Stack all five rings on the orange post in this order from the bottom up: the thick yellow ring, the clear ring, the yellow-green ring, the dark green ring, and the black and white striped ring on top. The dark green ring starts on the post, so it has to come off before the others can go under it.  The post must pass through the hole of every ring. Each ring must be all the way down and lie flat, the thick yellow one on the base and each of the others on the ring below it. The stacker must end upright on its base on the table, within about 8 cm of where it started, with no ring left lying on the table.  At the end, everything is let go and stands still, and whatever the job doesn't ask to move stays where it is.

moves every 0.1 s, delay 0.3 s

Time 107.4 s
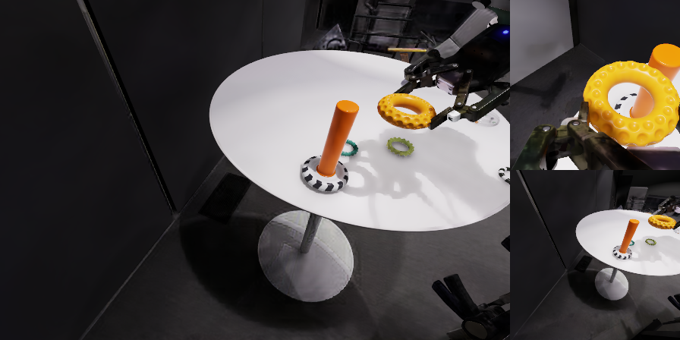C547 R564555338423557472466500594079e640441269

R466507517
R471514520
R475517520
R477517519
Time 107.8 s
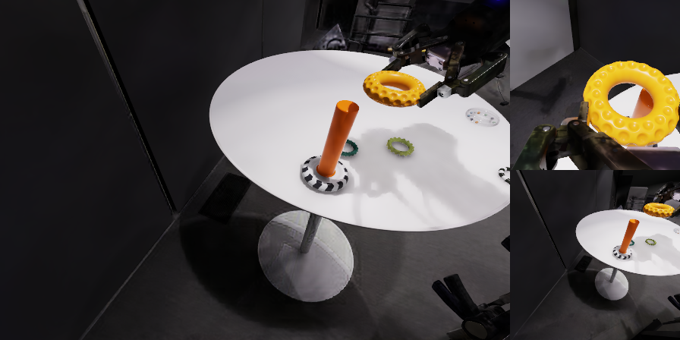C547 R554549339423557471465501594079e638440267

R479515517501503500490
R481512515
R482510514
R482509513
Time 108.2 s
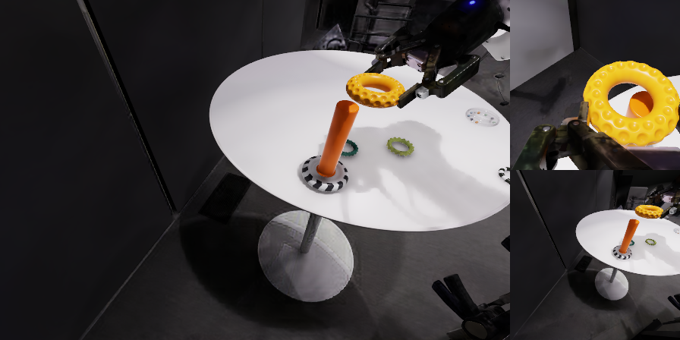C547 R550552342424557470465501594079e636442271

R482509514
R483509513
R486508512
R488507510
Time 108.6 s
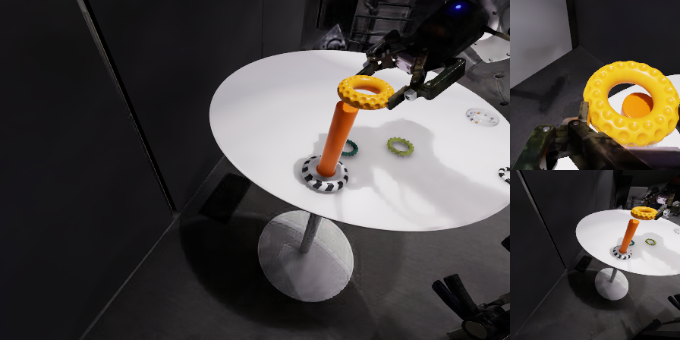C547 R547553343424558471465501594079e635444273

R489507509
R490506509
R490506509
R491505507
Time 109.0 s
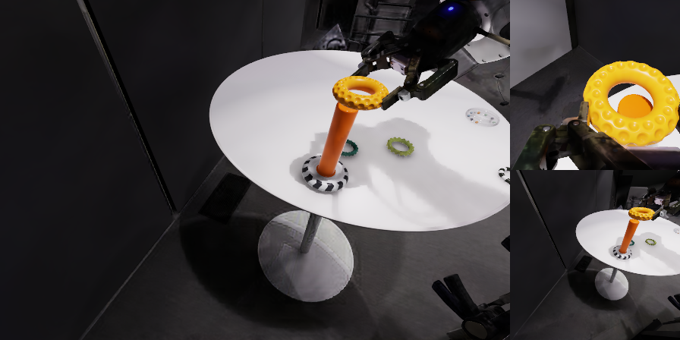C547 R546554344424558471465501594079e634444274

R493504505
R497502503
R499500502
hold
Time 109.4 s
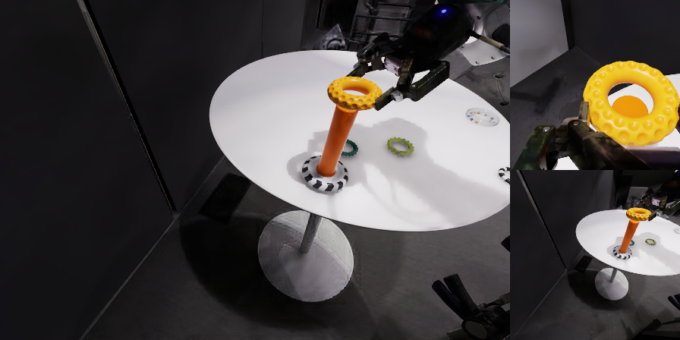C547 R544555345423558472467501594079e633445275

R502498500
R502499499
R502499499
R502499499
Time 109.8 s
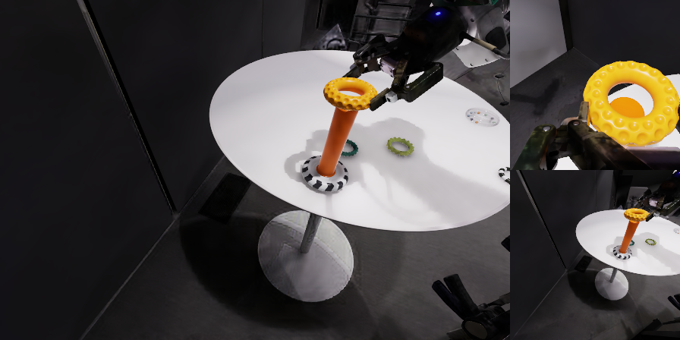C547 R543556346423557473468501595079e633446276

R502499499
R502499499
R502499499
R502499499
R502499498
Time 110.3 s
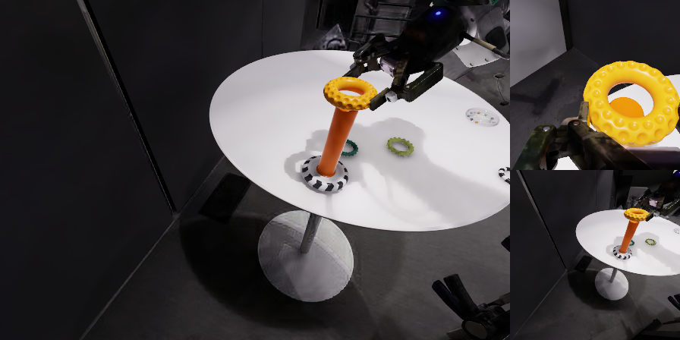C547 R543556346423557473467500594079e633446276

R501499498
R501499498
R501499498
R501499498
R501499498
R501499498
R502501498
R502503498
R502506498
R501510499
R501515500
R500520501
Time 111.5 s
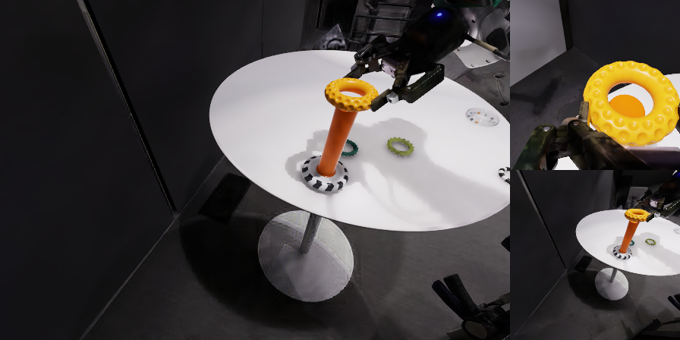C547 R544556346423557473467500594079e633446276

R499527503
R498533504
R497542505
R498549505
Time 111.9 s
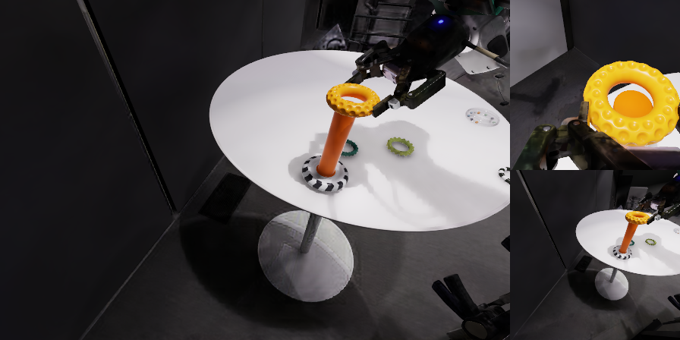C547 R545559344422557472467500594079e633446277

R496556505
R495558506
R493551507
R491551509
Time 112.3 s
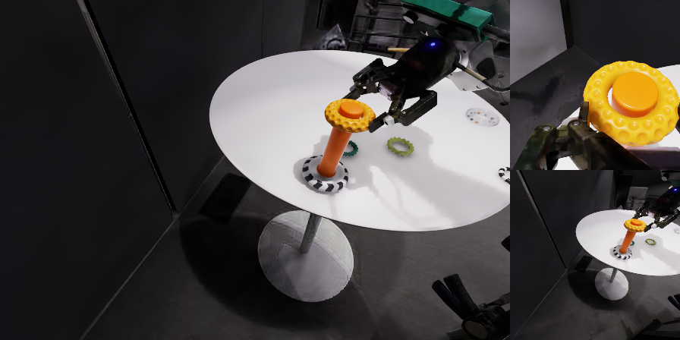C547 R546569344422557473467500594079e631450282

R491548510
R490546510
R491535509
R491532509
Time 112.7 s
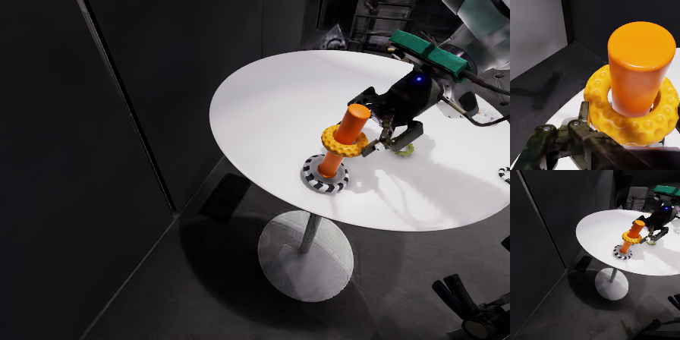C547 R547582343423557472467501594079e629455288

R491528508
R491527508
R492526507
R492524507
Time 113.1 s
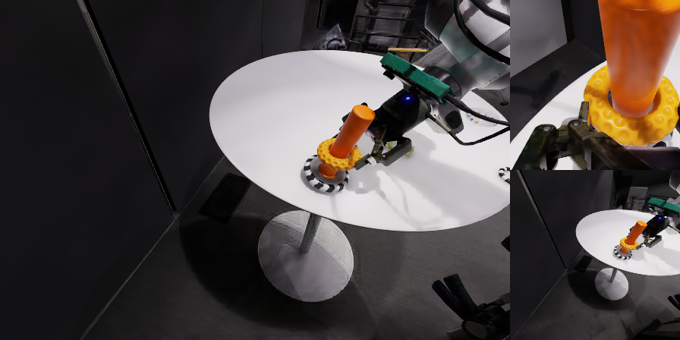C547 R546590344422557472467501594079e628460293

R493523506
R493521506
R493521506
R493521506
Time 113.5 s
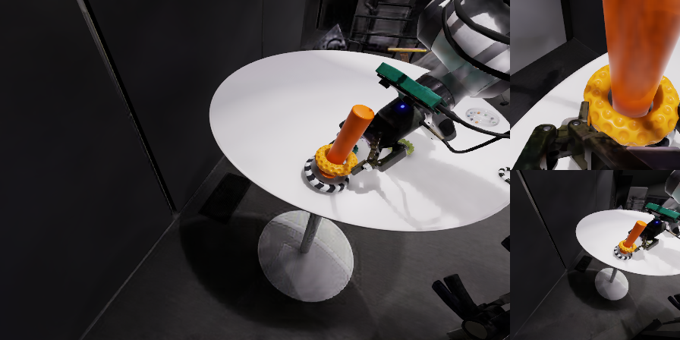C547 R546594344422557472467501594079e627463295

R493518506
R493516505
R493513505
R493512505
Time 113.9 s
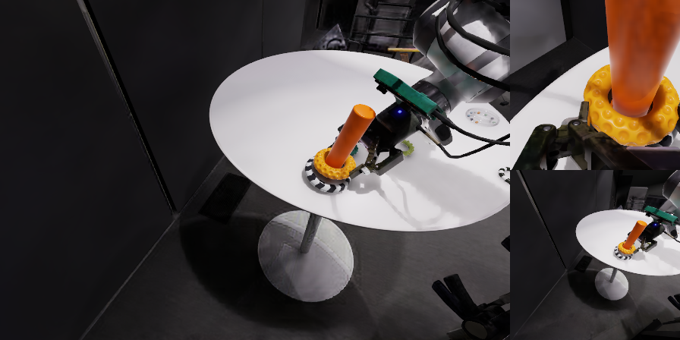C547 R546597344422557472467501594079e626465296

R493511505
R493511505
R494509504
R495507503
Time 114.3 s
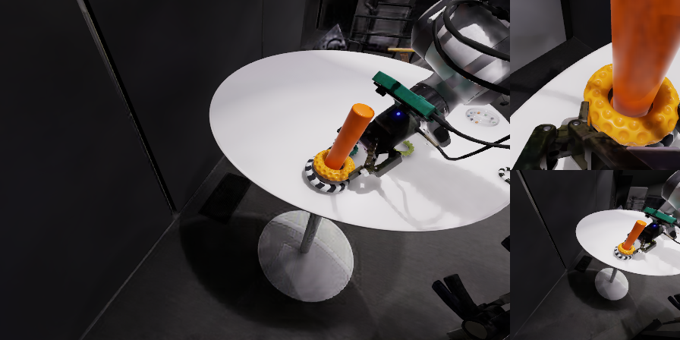C547 R546598345422557473467501594079e626466297

R498504502
hold
hold
hold
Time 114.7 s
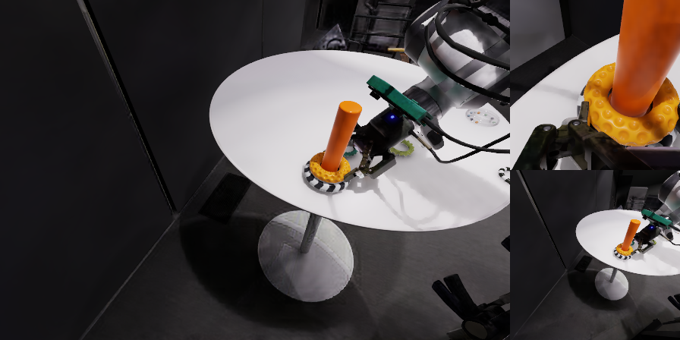C547 R544601345423557473467501594079e626468298

hold
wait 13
R500499498500499500514
R500499498500499500509
R500498498500499500509
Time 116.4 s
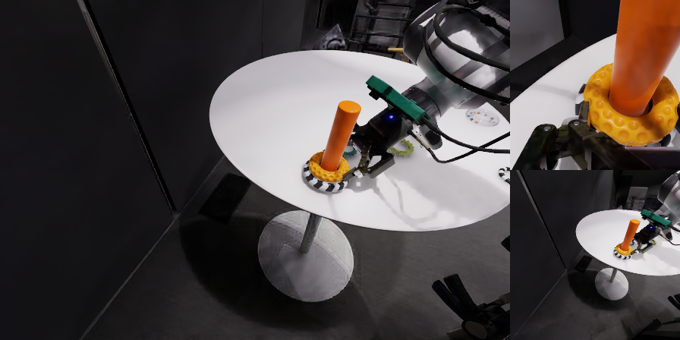C547 R544601346423557473467500595079e626468298

R500498498
R511492502
R521485506
R534482512499501500500
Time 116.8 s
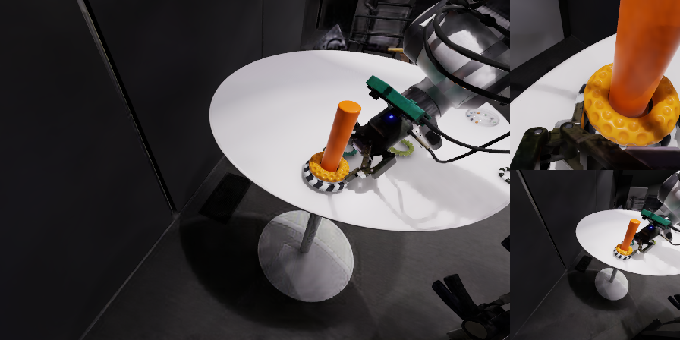C547 R544601346423557473467500595088e626468298

R543480514
R548481514498502501500
R537485508
R536488508498502501500
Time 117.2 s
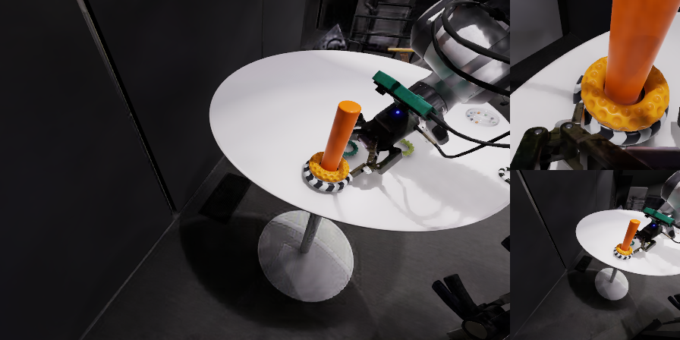C547 R551598350423558475468499595088e629466298

R536491508498502500500
R540493510498502500500
R533493508
R535493509499502501500
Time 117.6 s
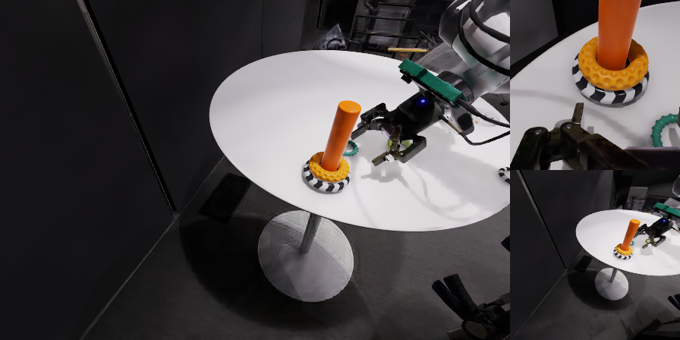C547 R563596354422558477472500596088e634464298

R537493511499503501500
R541493512499503501500
R533493509
R534492510499502501500
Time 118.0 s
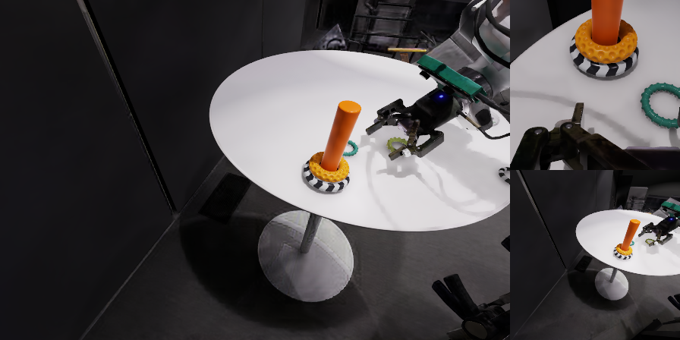C547 R574595359421558480476500597088e638463298

R536492511499503501500
R540491514499504501500
R532492510499503501500
R534490512499503502500
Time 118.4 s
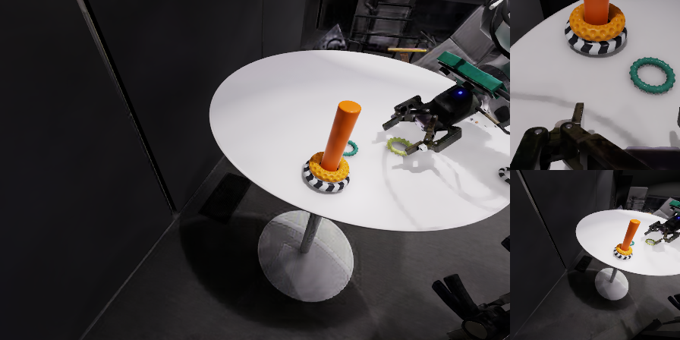C547 R585595363420558484480500598088e642463298

R535490513499503502500
R539489516499503501500
R531490514
R533489515499503501500
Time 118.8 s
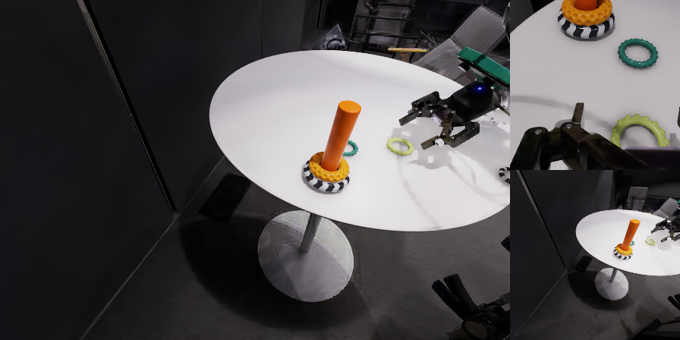C547 R596594367419558488486500599088e646462298

R534489516499504501500
R539488518499505501500
R531489514498503501500
R533490515498503502500
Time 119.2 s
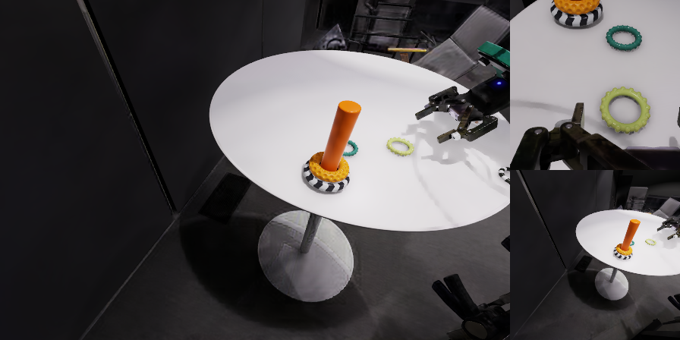C547 R606592371419558493490499600088e650462298

R535492516498504501500
R539493519498505501500
R531496515497504501500
R533499516497504501500
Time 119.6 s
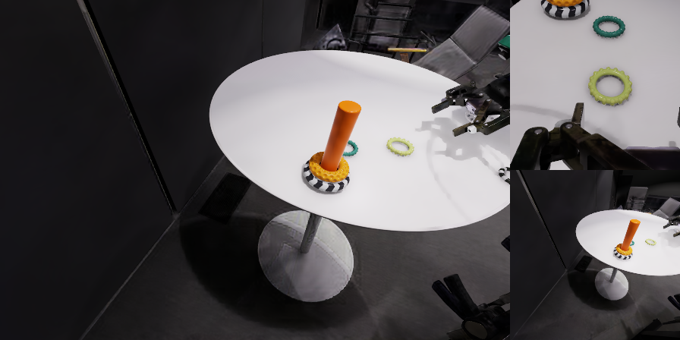C547 R617590375418558497496498600088e654462298

R534503518496504501500
R539506521496504501500
R531506518496503501500
R533509519496503501500
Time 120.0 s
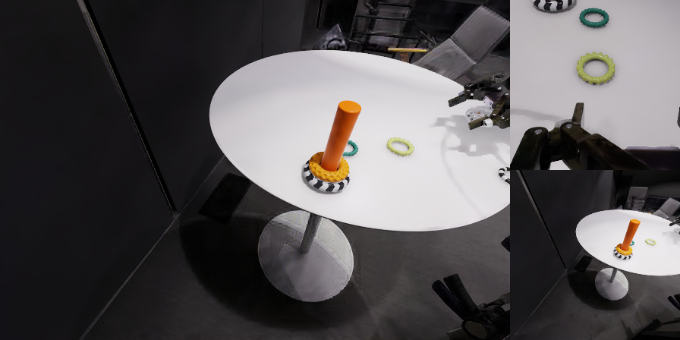C547 R628588379418558503501497600088e657462298

R535511519496504501500
R539512522496504501500
R532510518496503502500
R533512518496503502500
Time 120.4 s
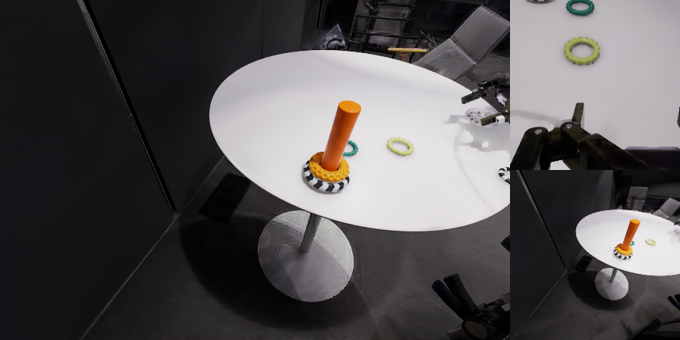C547 R639589384419558507506497600088e661465300

R535513519496503502500
R539515521495503501500
R531513518496502501500
R533515518496502501500
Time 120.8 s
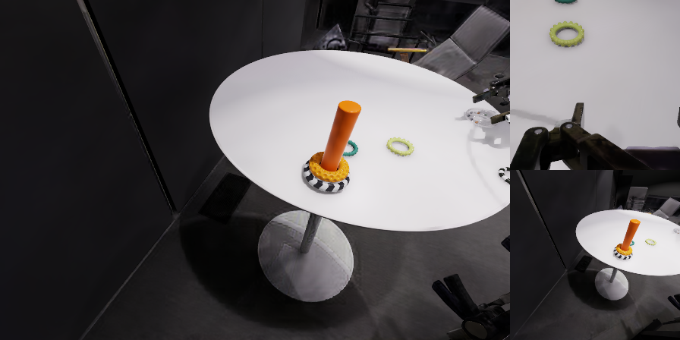C547 R649591388419557511511497599088e666469302

R534516519496502501500
R535517519496502501500
R531515517496501501500
R527515515496500501500
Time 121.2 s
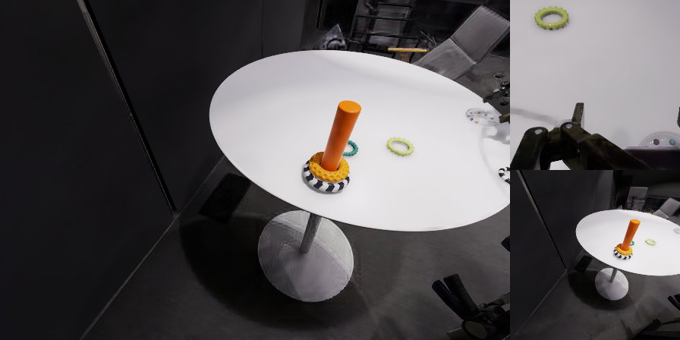C547 R660593393419557515516497599088e670475304

R522514513495499501500
R518513511495499501500
R514512510496499501500
R512511508496499501500
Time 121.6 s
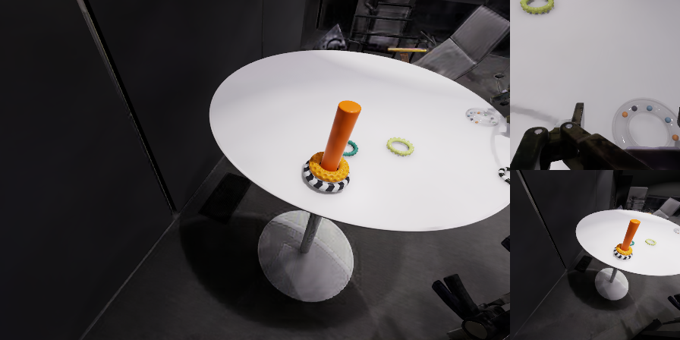C547 R669596397420557517518497598088e674480306

R510510506496499501500
R509509505496499501500
R508509504496499501500
R508509504496498501500
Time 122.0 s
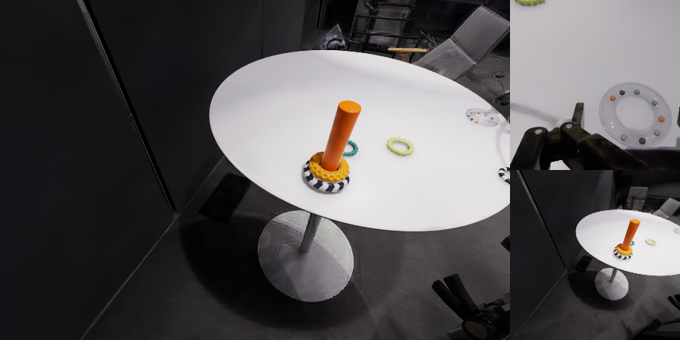C547 R674598399420557518519497598088e677485307

R507508503496498501500
R504507502495498501500
R502507500495498501500
R500506500496498501500
